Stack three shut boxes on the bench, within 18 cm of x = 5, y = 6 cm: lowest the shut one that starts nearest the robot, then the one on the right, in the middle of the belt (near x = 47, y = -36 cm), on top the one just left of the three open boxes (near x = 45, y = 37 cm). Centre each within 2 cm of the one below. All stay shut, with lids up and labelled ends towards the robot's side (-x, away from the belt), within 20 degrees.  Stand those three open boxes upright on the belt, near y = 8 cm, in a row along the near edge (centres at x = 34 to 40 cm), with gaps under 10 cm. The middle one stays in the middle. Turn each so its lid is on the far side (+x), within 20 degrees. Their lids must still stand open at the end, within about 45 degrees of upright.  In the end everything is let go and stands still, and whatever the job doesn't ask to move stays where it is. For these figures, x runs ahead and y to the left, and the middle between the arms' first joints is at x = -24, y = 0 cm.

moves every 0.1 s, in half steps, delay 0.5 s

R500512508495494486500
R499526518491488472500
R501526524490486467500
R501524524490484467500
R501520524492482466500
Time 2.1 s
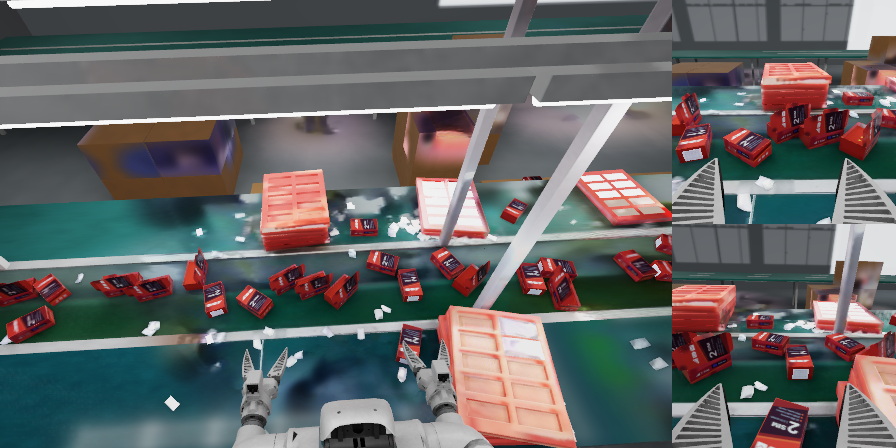C547 R568776373495533594600503504119e557724208 L442770362494534594600501507119e444721201

R499520522492482468500
R497520522491480470500
R495520520489478469500
R499518518490478467500
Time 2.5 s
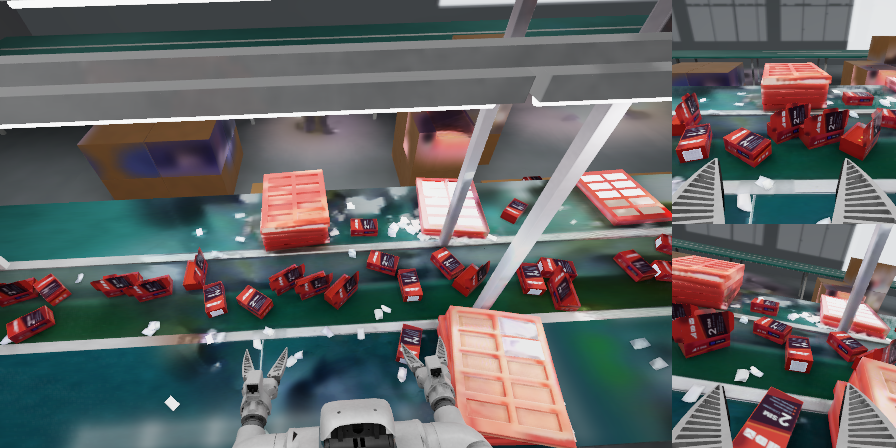C547 R568783375495541591598482514119e565731212 L442770362494534594600501507119e444721201

R499514518492478468500
R499514518491476470500
R497514516491476472500
R501514514491476470500
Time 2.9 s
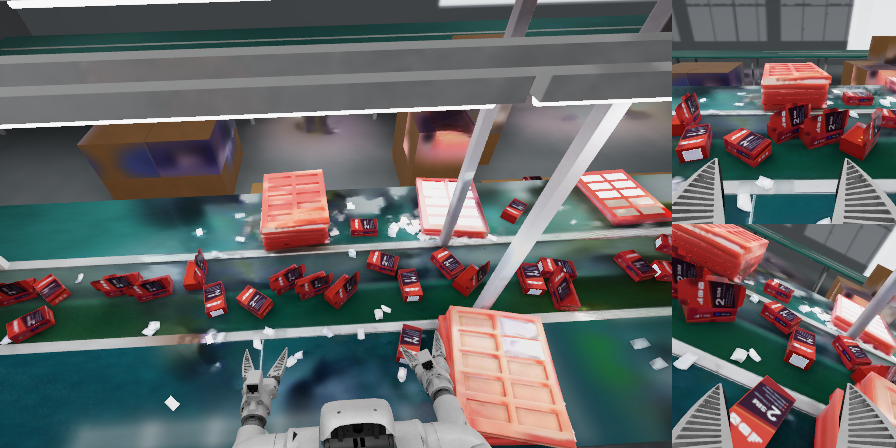C547 R569789378493549587588463529119e579739219 L442770362494534594600501507119e444721201

R501514512491476470500
R503514512491474472500
R503514512491474472500
R502514510491474472500
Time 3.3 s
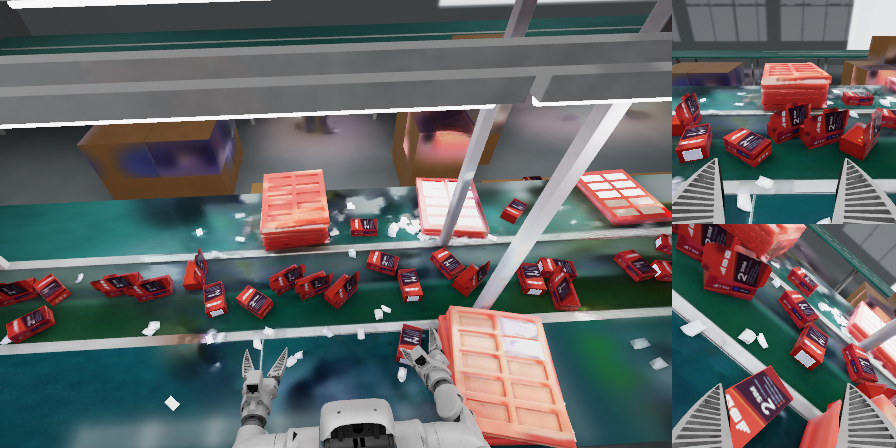C547 R569793380490557582573448545119e596742229 L442770362494534594600501507119e444721201

R502512510491472472500
R502512510491472474500e550470552
R500512508491472474500e544468550
R500512508491472474500
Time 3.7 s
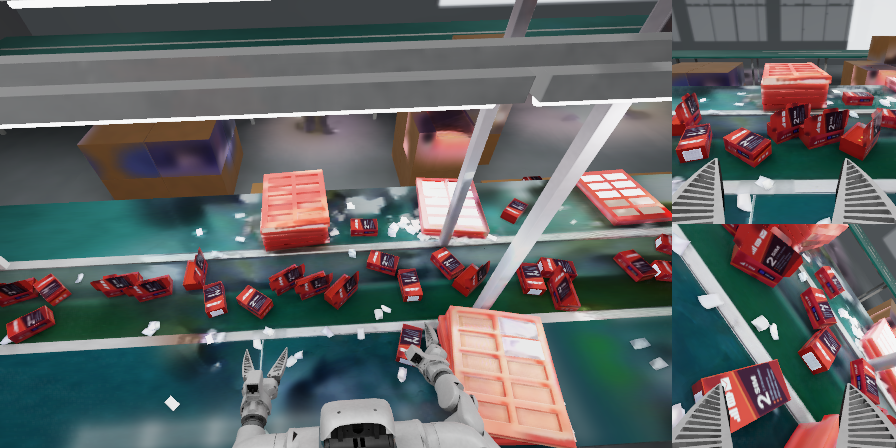C547 R570797382488565575552439560119e611740241 L442770362494534594600501507119e444721201

R500512508491470474500
R500512506491470476500
R498514502489470475500
R498516502489470477500
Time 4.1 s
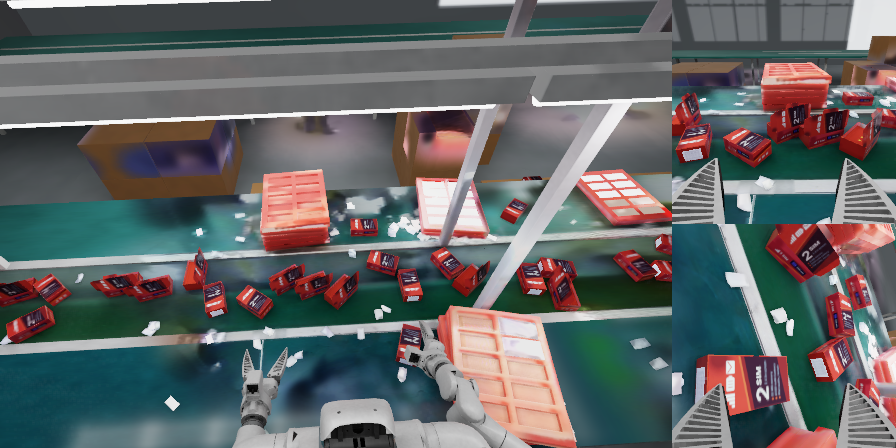C547 R571800383487572568527436572119e622733253 L442770362494534594600501507119e444721201

R500514504491468478500
R500516502489468477500
R500518498487470477500
R500514502489470479500e504498534
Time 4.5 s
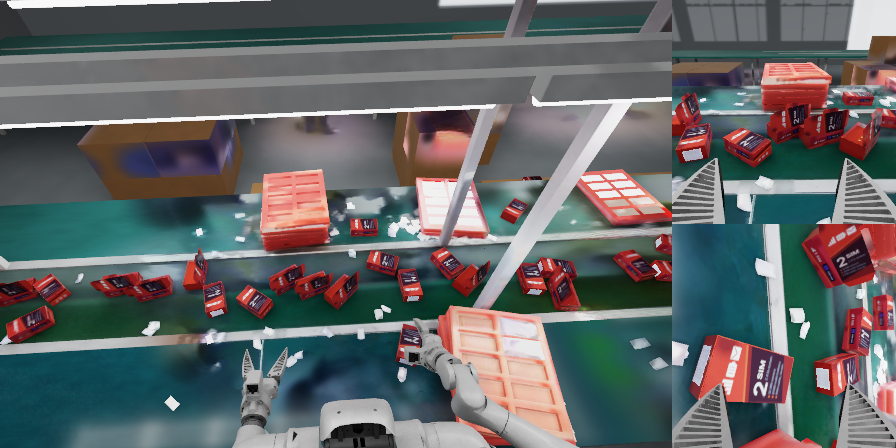C547 R572801384487578561500439579119e629726263 L442770362494534594600501507119e444721201

R500510504489468479500e500504532
R502504510491468482500
R502504510491468482500
R500508506489468481500
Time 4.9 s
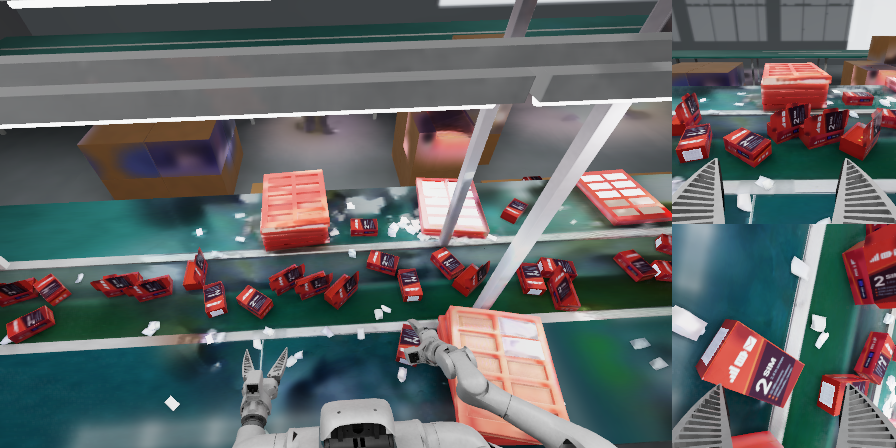C547 R573804384488585552474447581119e632721271 L442770362494534594600501507119e444721201

R500506506489466481500
R502504506489466483500e501484552
R502504506489466483500e498510550
R501488522493466486500
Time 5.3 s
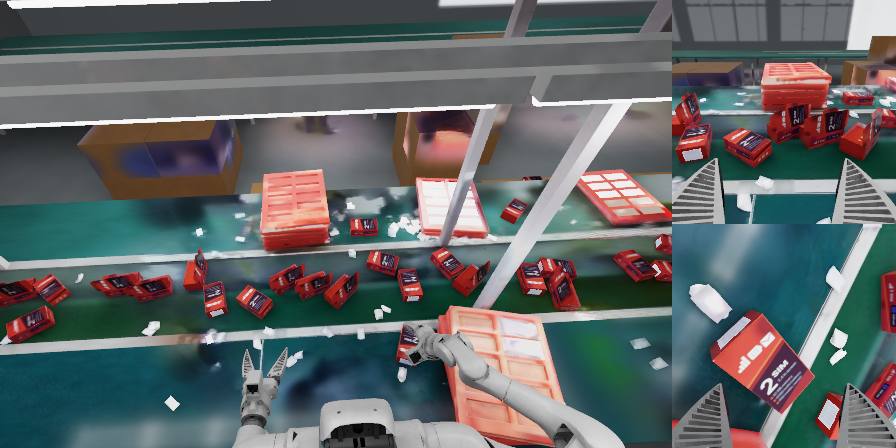C547 R574806385489590542449459576119e633719279 L442770362494534594600501507119e444721201

R498474538495466486500
R500472542495466486500e479554559
R496472542495462488500e469572563
R490474544496464492500e469556559
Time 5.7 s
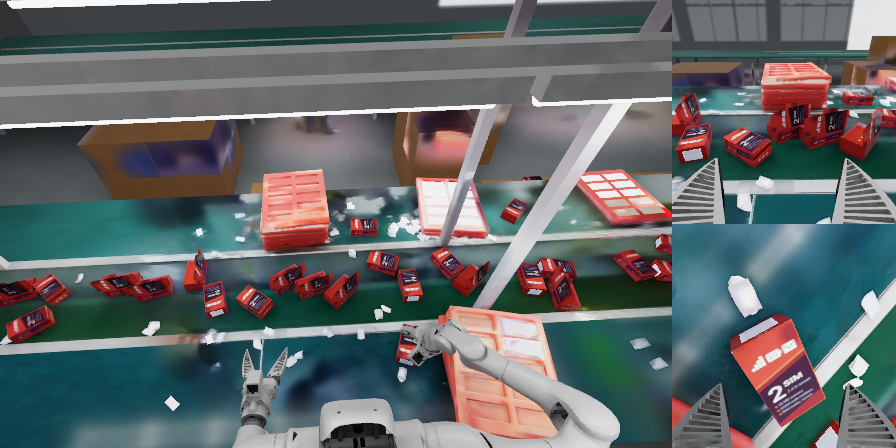C547 R574812381492596528429475565119e633716289 L442770362494534594600501507119e444721201

R490486532496472494500
R495494520496480496500
R497490518500490498500
R500490510
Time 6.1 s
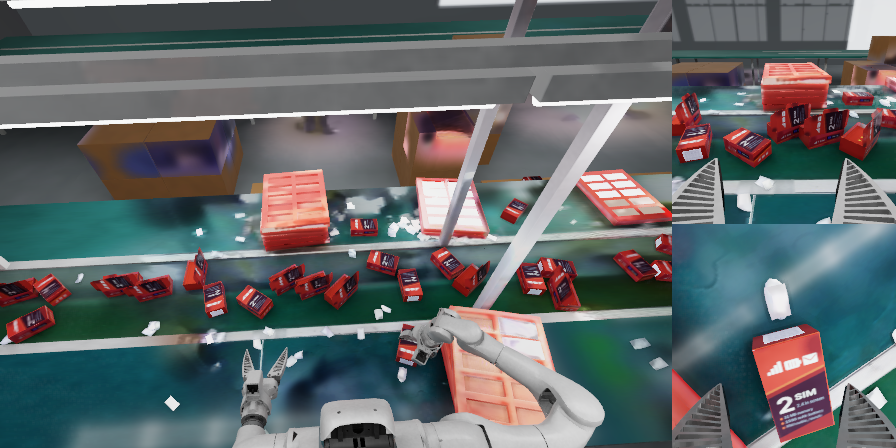C547 R576812383496598518413488548119e631722298 L442770362494534594600501507119e444721201

hold
hold
hold
hold
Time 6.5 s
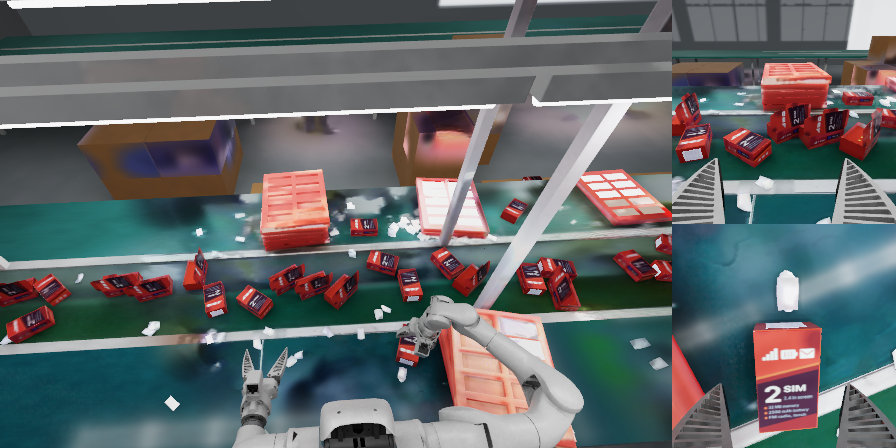C547 R575811387497599514407492535119e627728306 L442770362494534594600501507119e444721201

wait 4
R498530506
R496560510
R494542510
R494536506
R498544510e496506504
R496542506e498502504
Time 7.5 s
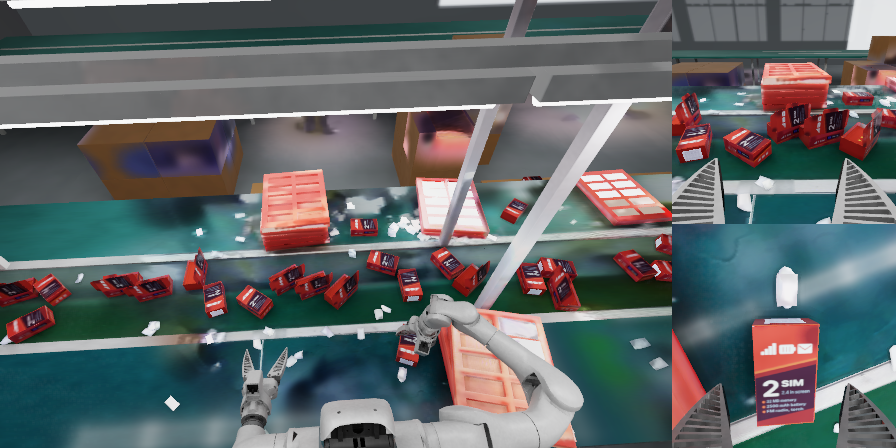C547 R575813387497599514407493535119e626728307 L442770362494534594600501507119e444721201

R501520520
R501510514502500500489
R500504506502500500489
R500496504502500500460
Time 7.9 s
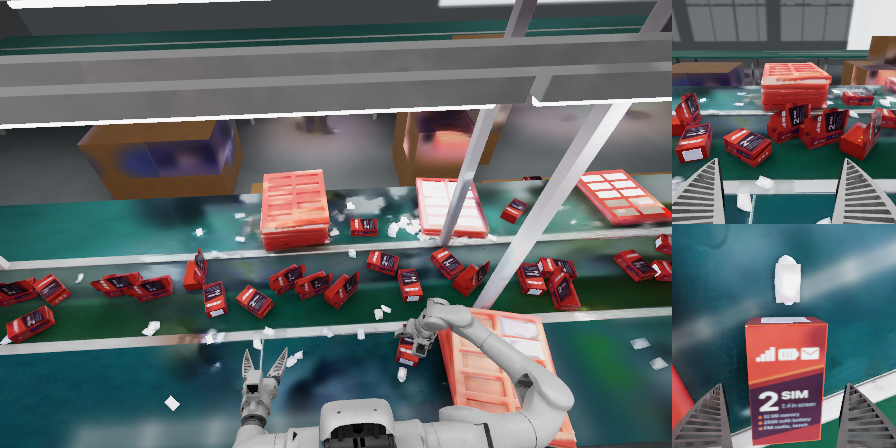C547 R573823387497599513406493535119e624732307 L442770362494534594600501507119e444721201

R500494504502500500460
R502486504500500500460e508480506
R498476504500502500460e510476508
R490452510504502500460
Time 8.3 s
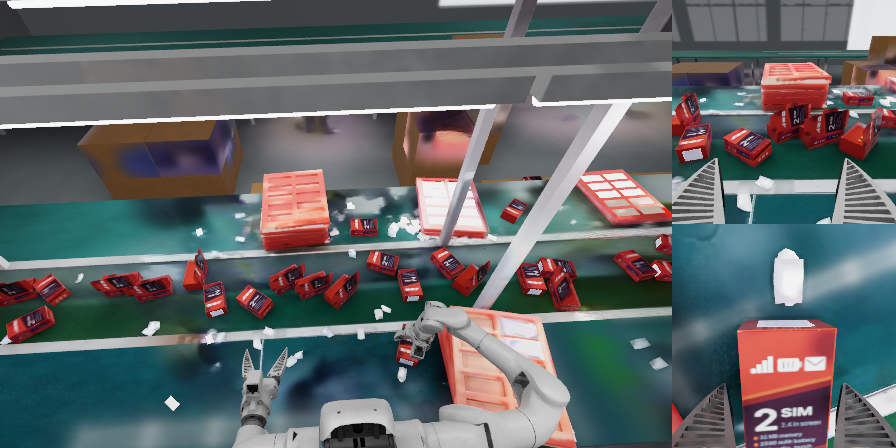C547 R574826389497599514407492535107e624733308 L442770362494534594600501507119e444721201

R482442505
R470432503
R460426502
R472454505
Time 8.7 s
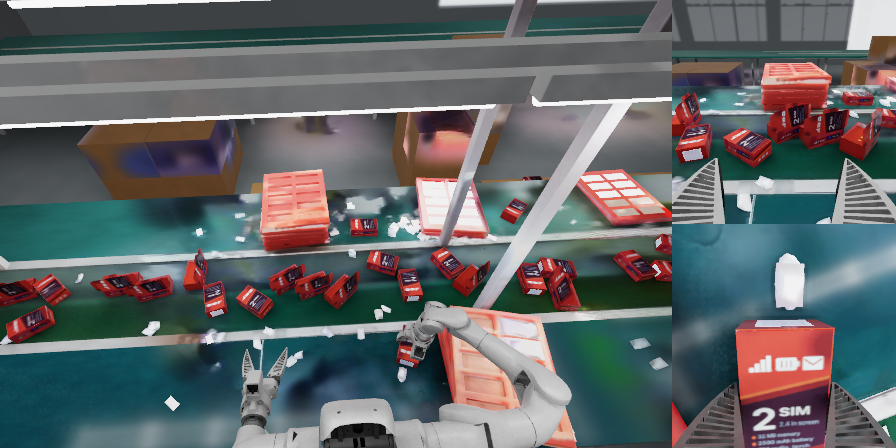C547 R573824389497599513407492535091e625731308 L442770362494534594600501507119e444721201

R497470522
R503490512
R500498504
hold
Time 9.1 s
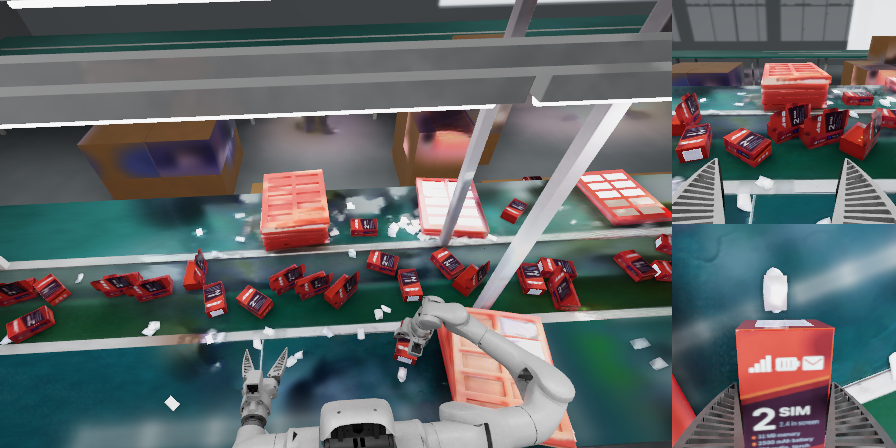C547 R567813385497599512407493535091e625727311 L442770362494534594600501507119e444721201

hold
hold
hold
R470498497497496512490
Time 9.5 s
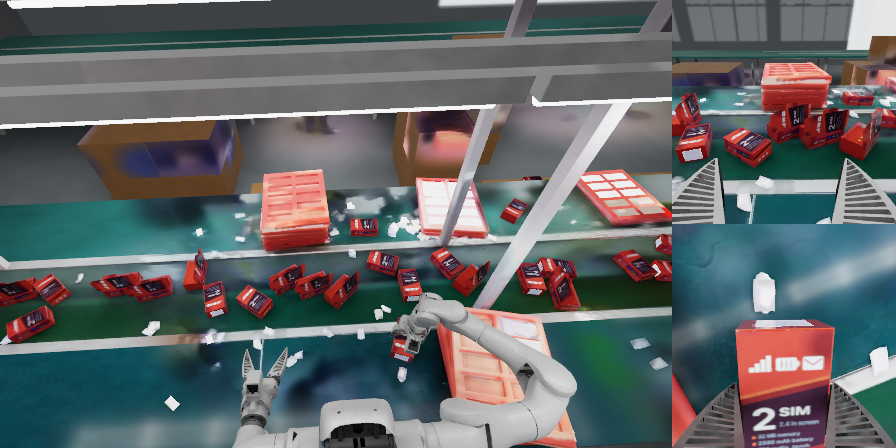C547 R566810388497599514407492535091e626725313 L442770362494534594600501507119e444721201

R440496493493490524490
R452496494495492518490
R450494496497494516490
R432494491495492520490
R430494491495490520490
R428496489495490516490
R425496486495490516490e485508523
R427498484495490514490e487504523
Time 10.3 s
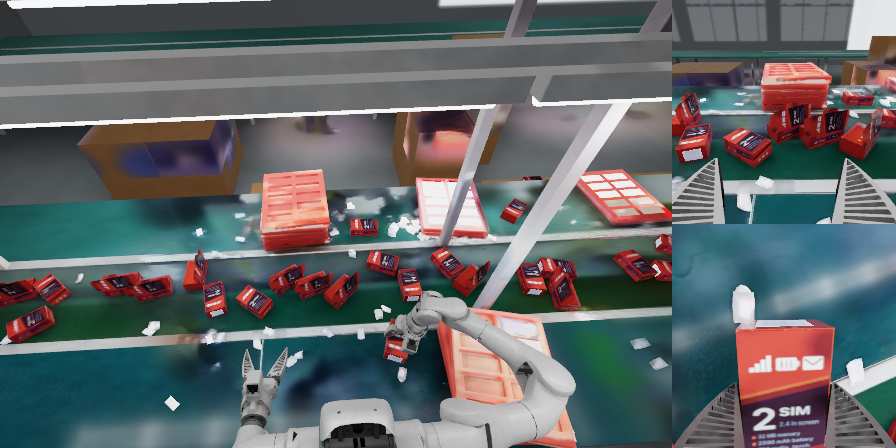C547 R556810386484598511407482531091e625726314 L442770362494534594600501507119e444721201

R428490493497492512490
R422494488498492510490
R427498484498492508490
R431504485498490506490
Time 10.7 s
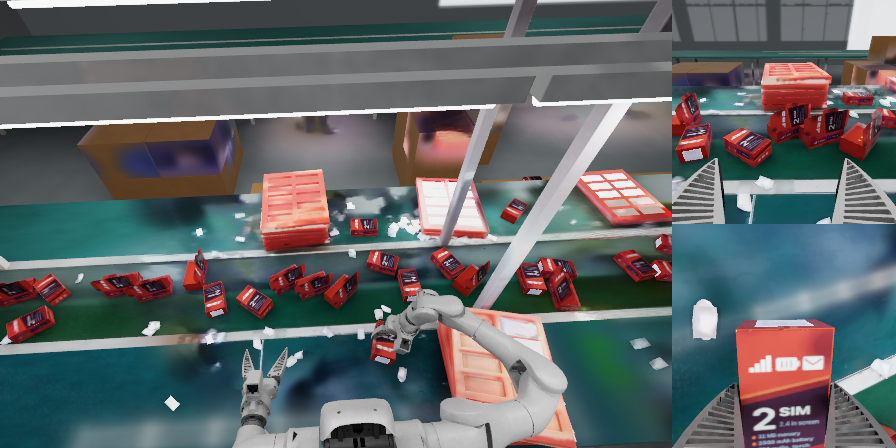C547 R541811383472596505408472526091e622729317 L442770362494534594600501507119e444721201

R431508485498490502490e470508535
R431506485498492502490e472502537
R430496497504492500490
R428506491506490496490
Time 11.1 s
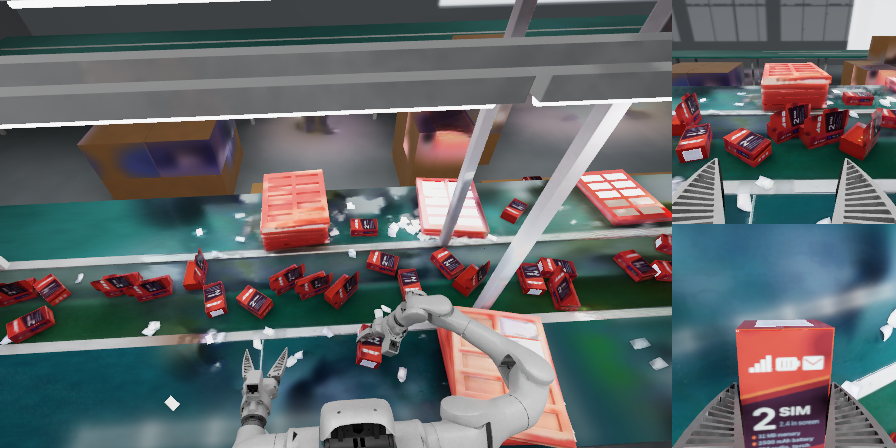C547 R527810381466594502408466521091e618732322 L442770362494534594600501507119e444721201

R431512481504490494490
R431518481507490488490e450504544
R437522483511490485490e446496549
R444506499513492487490
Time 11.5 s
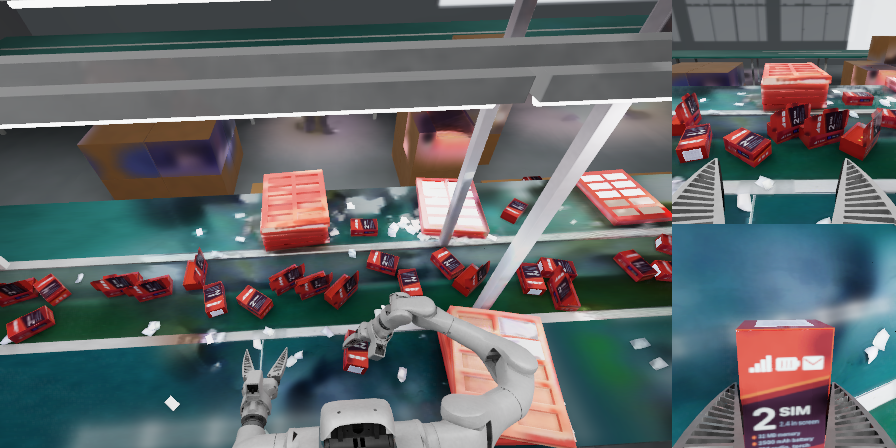C547 R514812378466594499407466516091e611735328 L442770362494534594600501507119e444721201

R464500500506496494490
R476510495509494488490
R484522495513494481490e466462550
R478508505515494485490
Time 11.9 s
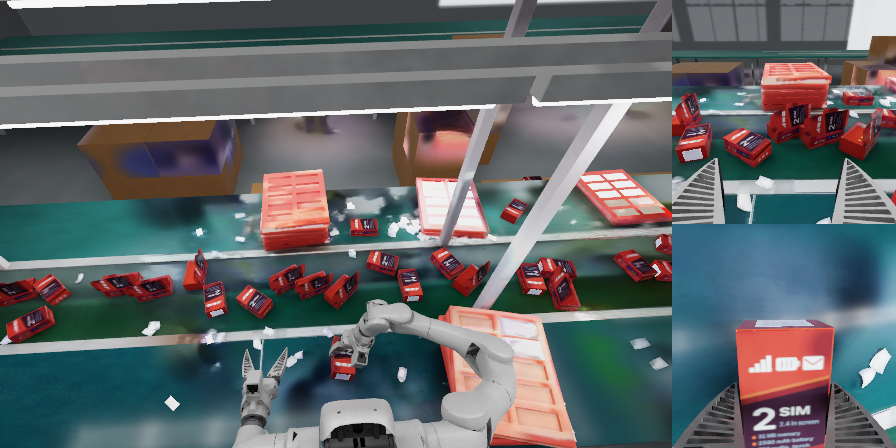C547 R502817373475597501404475508091e601738334 L442770362494534594600501507119e444721201

R481500519512496493490
R490508510506498496490e487474523
R498514504e493470522
R496504508504500498490
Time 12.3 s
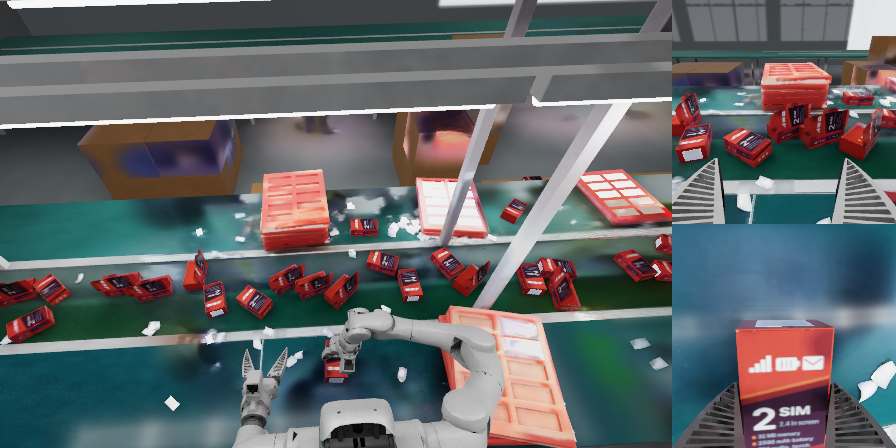C547 R498822371485599505401485503091e594736341 L442770362494534594600501507119e444721201

R498506506
R498510502502500498490e491474518
R500512502502500496490e491466522
R496500510
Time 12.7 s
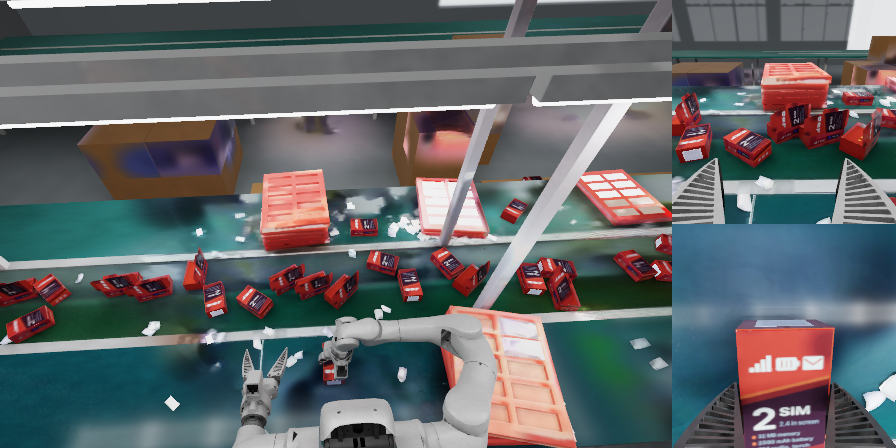C547 R496823373489599510401489500091e589731347 L442770362494534594600501507119e444721201

R496500506
Re500488506
Re500488506
hold
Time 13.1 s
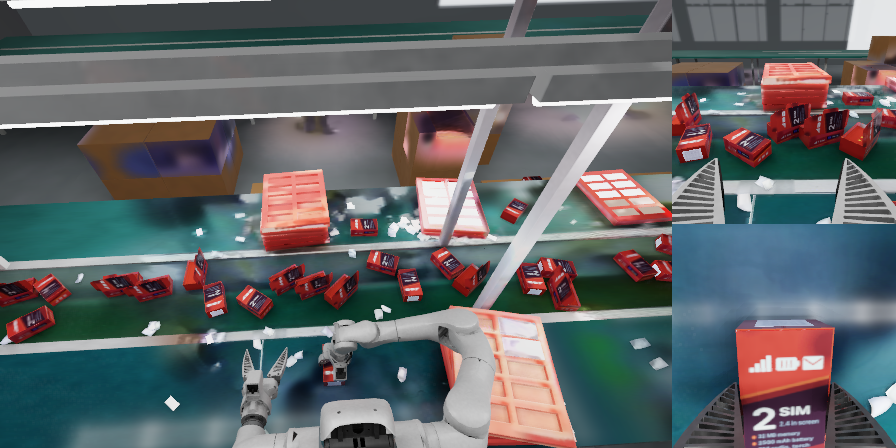C547 R496825373491599512400491500091e588728349 L442770362494534594600501507119e444721201

hold
R498502496
hold
hold
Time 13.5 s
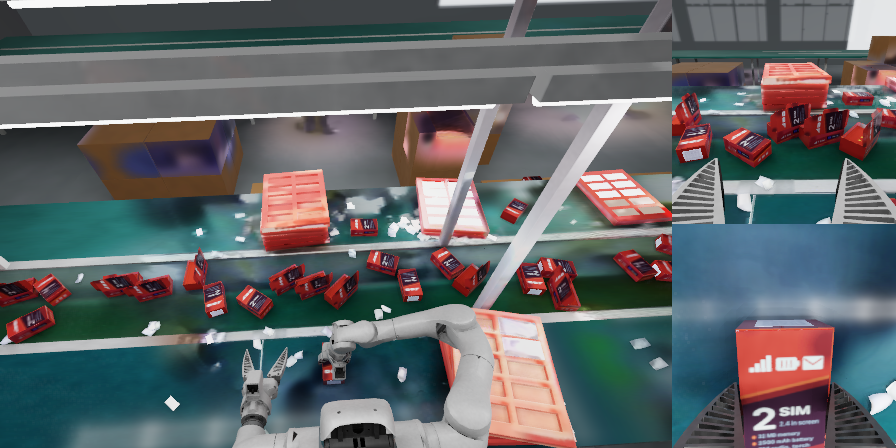C547 R496825374491599513400491500091e587725351 L442770362494534594600501507119e444721201

hold
hold
hold
R500500500500500500524
R500500500500500500524
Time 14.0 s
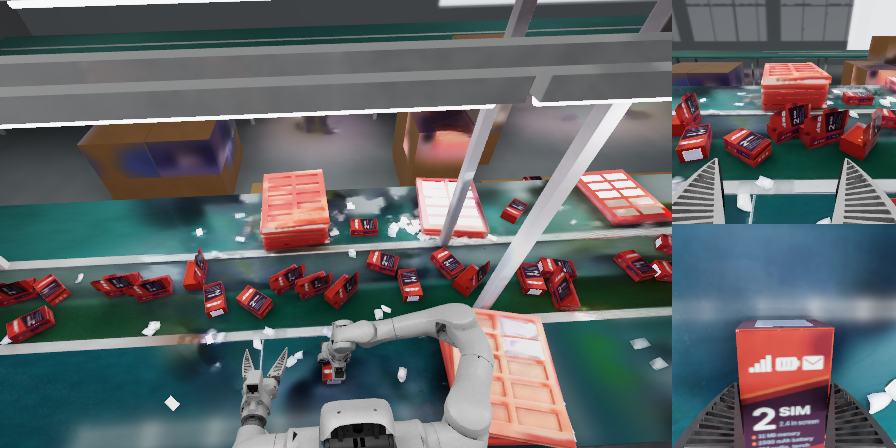C547 R495825373491599512400491500091e587725351 L442770362494534594600501507119e444721201

R500500500500500500522
hold
hold
hold
hold
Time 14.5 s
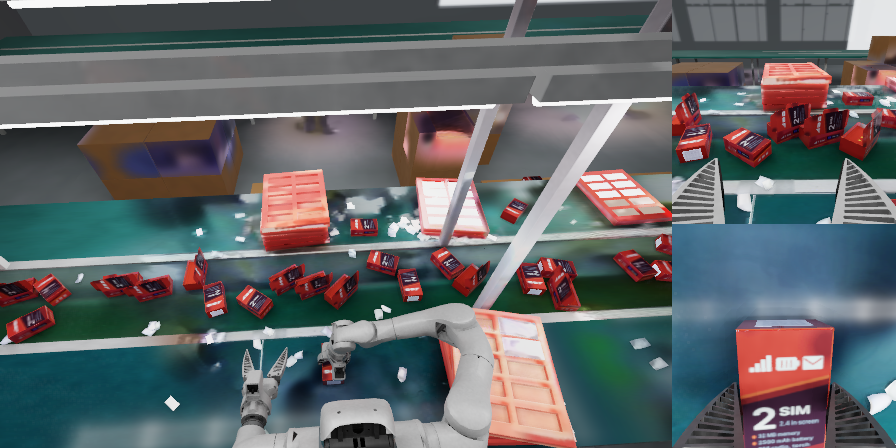C547 R495825373491599512400491500110e587725351 L442770362494534594600501507119e444721201

R504474496
R506448492
R506432498498504500500
R508430498494510500500e505436524
R507442512486520497460e493432528
R504450534484526495460
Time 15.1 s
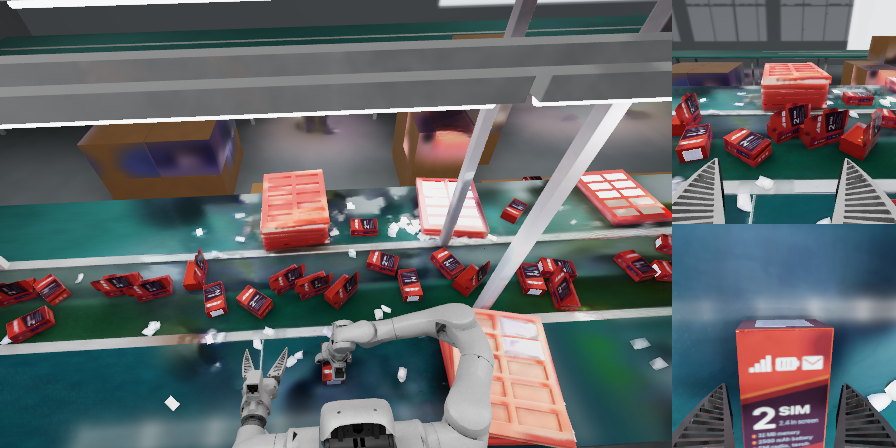C547 R496824372491599512400491500113e588723352 L442770362494534594600501507119e444721201

R501458552486530493469
R507464556486530491494e465458522
R505468566492530490500e457450524
R504466580499528488500
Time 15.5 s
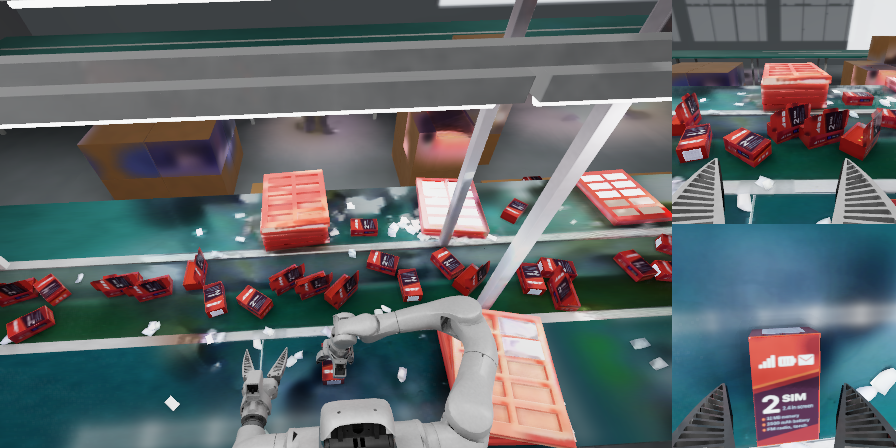C547 R498813370493600505401493508093e587716355 L442770362494534594600501507119e444721201

R503476556500520490500
R501480554504518490500e459460514
R505480564505520486500e449450514
R498474574509518488500
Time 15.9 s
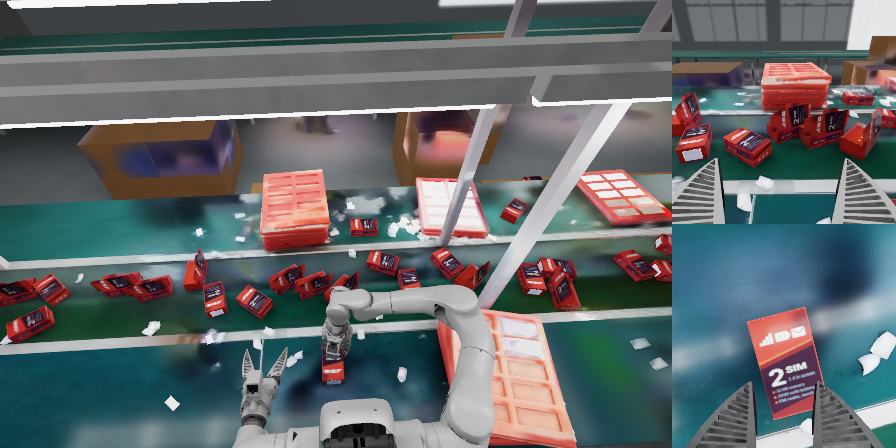C547 R500805379499600495405500530062e582708359 L442770362494534594600501507119e444721201

R499478572510516490500
R505484568511516488500
R503482568513516489500e448468501
R501480568514514493500
